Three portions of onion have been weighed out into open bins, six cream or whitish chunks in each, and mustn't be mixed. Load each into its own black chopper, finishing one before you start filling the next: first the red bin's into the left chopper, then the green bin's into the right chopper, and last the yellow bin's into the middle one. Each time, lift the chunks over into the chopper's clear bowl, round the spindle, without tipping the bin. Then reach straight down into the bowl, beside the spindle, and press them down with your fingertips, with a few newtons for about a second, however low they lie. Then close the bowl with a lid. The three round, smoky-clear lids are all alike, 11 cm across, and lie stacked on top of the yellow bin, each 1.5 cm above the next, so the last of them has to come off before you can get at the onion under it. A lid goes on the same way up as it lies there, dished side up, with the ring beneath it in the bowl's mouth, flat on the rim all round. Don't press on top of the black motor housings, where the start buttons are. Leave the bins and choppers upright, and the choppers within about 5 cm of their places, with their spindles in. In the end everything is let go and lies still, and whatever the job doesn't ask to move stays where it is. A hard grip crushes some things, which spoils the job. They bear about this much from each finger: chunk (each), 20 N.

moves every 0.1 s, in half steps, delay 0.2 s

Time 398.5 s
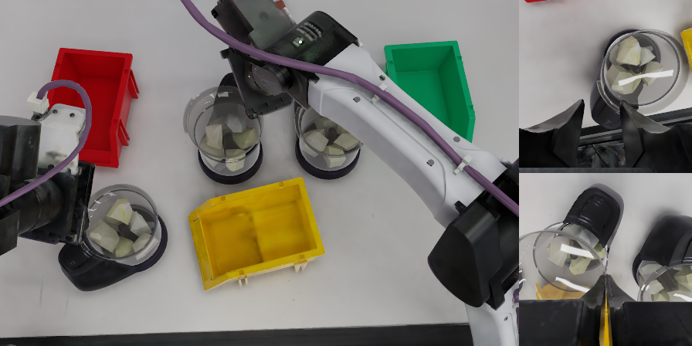C569 R497686347478588541592505539003 L436683305510588547598500480040

R506494506504508496498 L496466530524496496500
R506492506504506498498 L496466530524496496500
R504492506504506498498 L498470526522496495500
R504492506504504498498 L501476522518498497500
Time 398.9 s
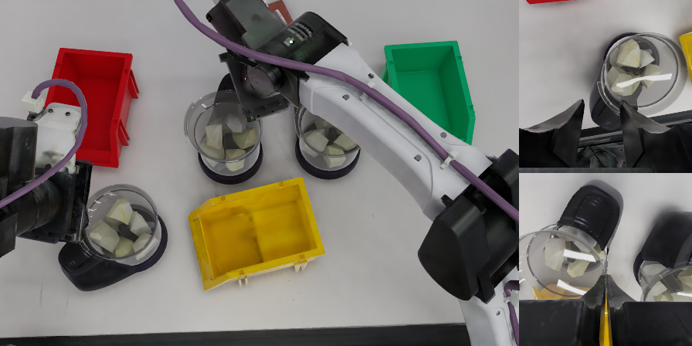C569 R497688347481590540593504537003 L435682306510586550598499482040

R504492506504504498498 L501486514512500499500
R502492504 L501496508
R500494502
L500504498
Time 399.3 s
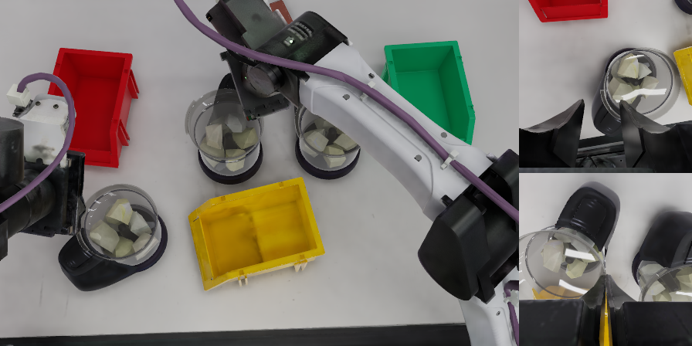C569 R498688348482589541593502535003 L435678309510581558599499484040

L500504498
L500504496
L498504498
L500504498
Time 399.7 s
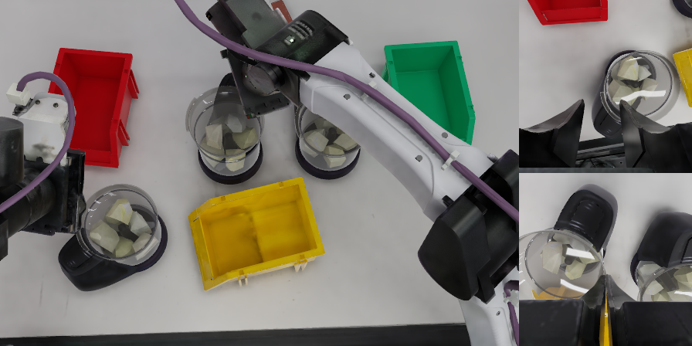C569 R498687348483589542594502535003 L435678309510581558599499484040

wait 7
R504508504498500500498
R508516507496502498498
R508516507
R508516505
R506522504
R506528504494502496498
R506532504494502496498
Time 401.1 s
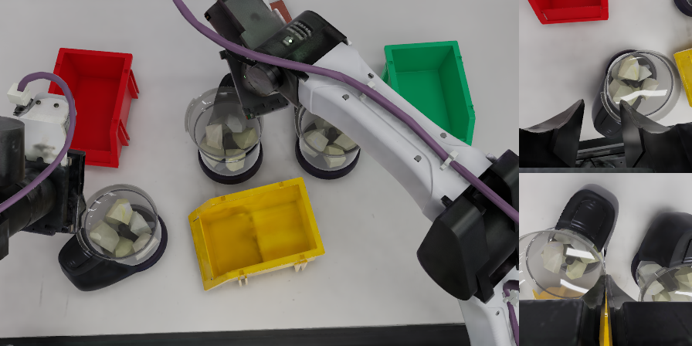C569 R498688348483589542594502535003 L435679309510581558599499484040

R506538504494502494498
R508532505494502496498
R508524505
R508518505496502498516
R508518505496502498516
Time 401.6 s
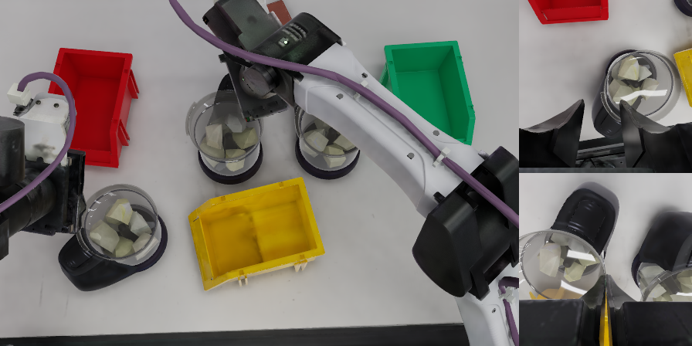C569 R498690348484590541594501535003 L435679309510581558599499484040

R508516505496502498514
R506516502
R504514502
R502508500
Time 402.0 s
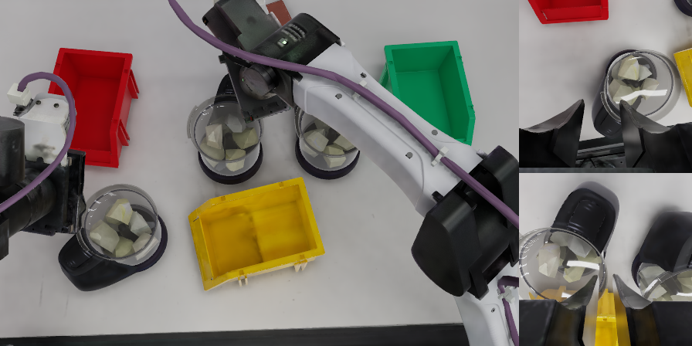C569 R498691348484590540594501535018 L435679309510581558599499484040

R502502500
R502490500502500502500
R502480500
R502462500508500507500
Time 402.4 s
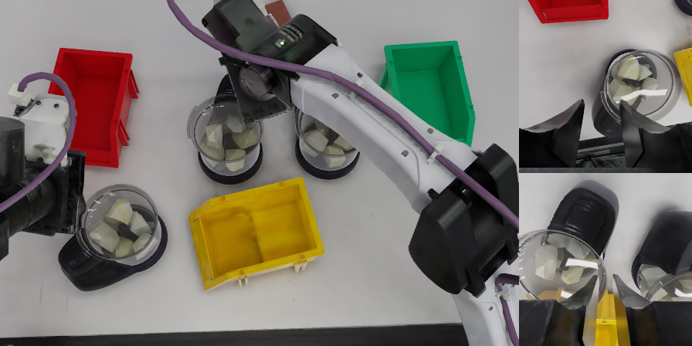C569 R498692348485591539594500535018 L435679309510581557599499484040

R502442498509500509500
R502436498511500511500
R502428498513500511500
R502432498511500511500
R502440498511500509500
R500452498507500509500
R502458498508500507500
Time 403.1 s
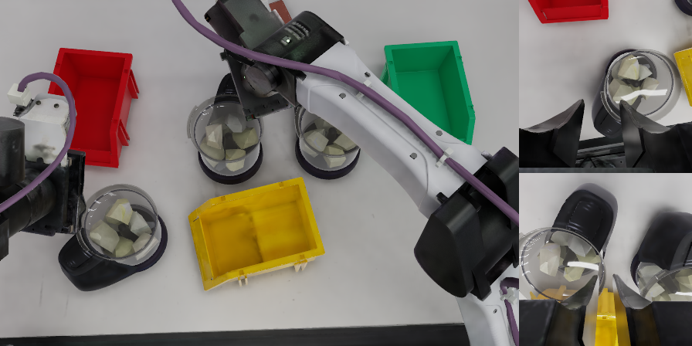C569 R498689348483590541594501535018 L435679309510581557599499484040

R500460498508500507500
R500460498508500507500
R502462498508500507500
R500470498506500504500
R500488498
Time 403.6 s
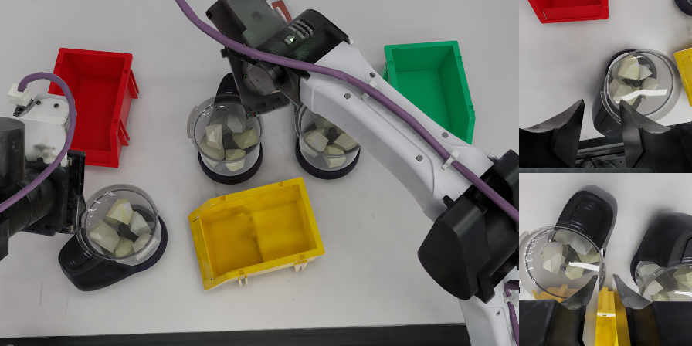C569 R498686348482589543594502535018 L435679309510581557599499484040

R500506500
R500518500
R500518500
R500518500
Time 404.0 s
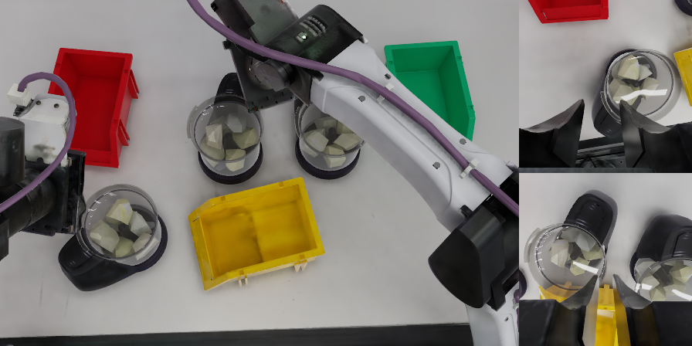C569 R498681348480587545594504535018 L435679309510581557599499484040

R498516500
R498516500
R498514500
R500514502
R500514502
R500512502
R500508502
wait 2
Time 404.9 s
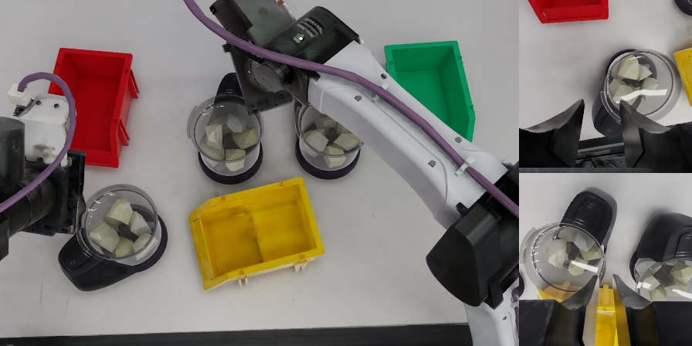C569 R498683348481588544594503535018 L435679309510581557599499484040

R498496502
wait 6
R509470489504500504532
R520444477507500509532
R543432449509500509523
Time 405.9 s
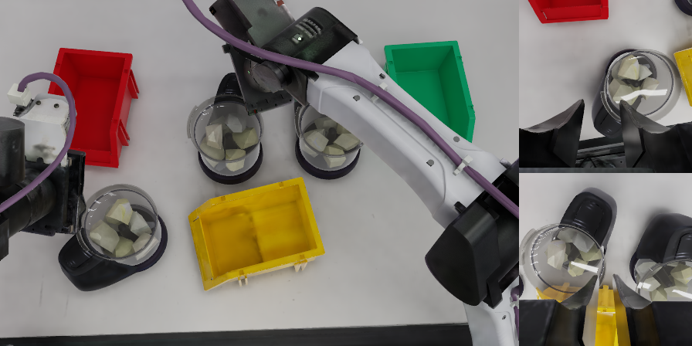C569 R498683348481588544594503534022 L435679309510581557599499484040

R563416424509498511500
R565426420507498509500
R557448432506500506500
R537480452502500502500
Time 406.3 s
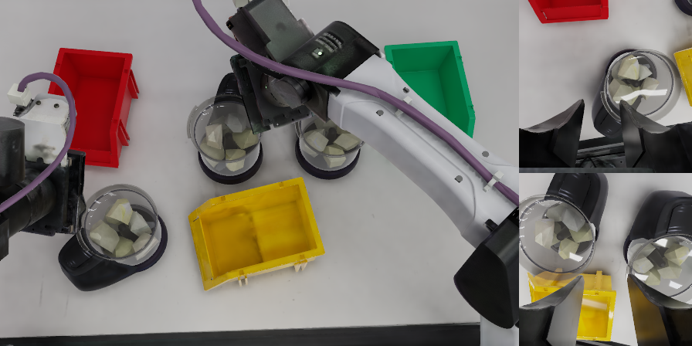C569 R505680340482588544594502534049 L435679309510581557599499484040

R526504464
R513504479
R507492486
R503480490
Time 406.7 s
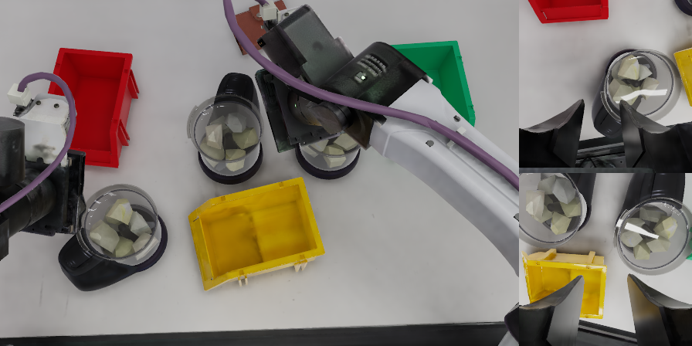C569 R512678333482588544594503534050 L435679309510581557599499484040

R503478492504498504500
R503478492
R503480492
R501486492
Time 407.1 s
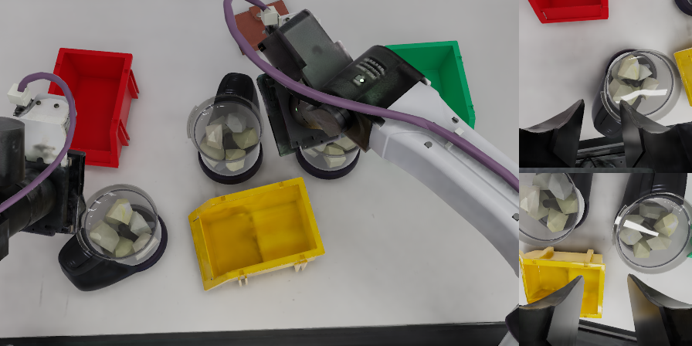C569 R512678333482588544594502534050 L435679309510581557599499484040

R500496494
R498506496
R498510496
R498510496
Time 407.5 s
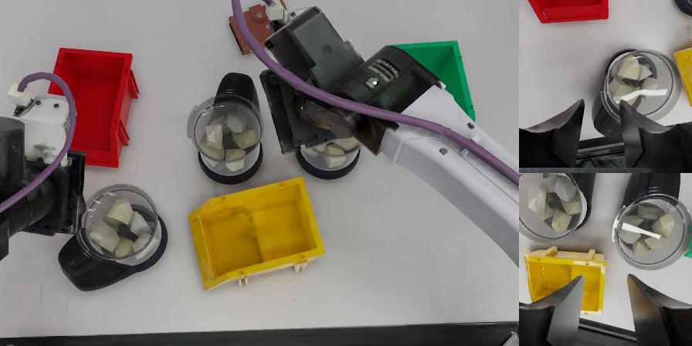C569 R513675332480587546594504534050 L435679309510581557599499484040

R500508496
R500508498
R500508498
R500508498
R500508498
R500508498
R500506498
R500506498
R500506500
R500504500
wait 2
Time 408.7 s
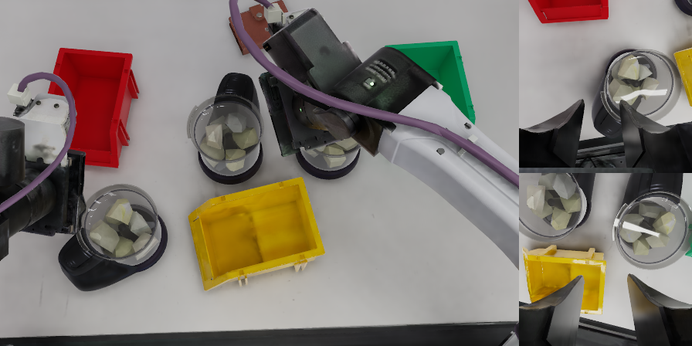C569 R512676332481587545594503534050 L435679309510581557599499484040

hold
hold
hold
hold
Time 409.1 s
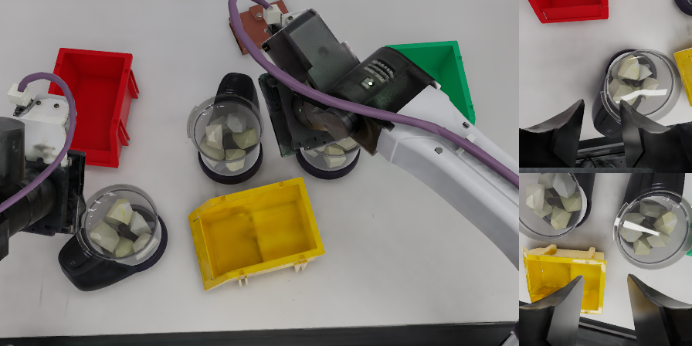C569 R512676332481588544594503534050 L435679309510581557599499484040

done
